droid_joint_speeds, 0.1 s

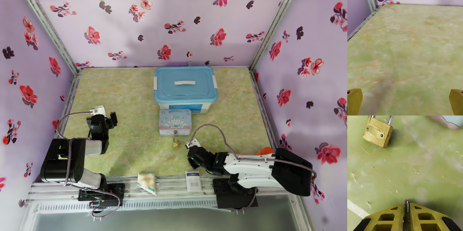R joints 62 64 14 -6 18 25, 160 -117 13, 52 33 -79, 53 -85 -1, 4. L joints -3 86 19 43 -16 -3, 370 337 80, 88 24 -40, 23 -97 -7, 84. Camera -149 1 935, 51 -4 -86, -5 -100 2

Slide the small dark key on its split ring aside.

[0.11, 0.11, 0.08, -0.17, 0.27, 0.52, 1.00, -0.56, -0.45, 0.14, -1.02, -0.40, -0.40, 0.22]
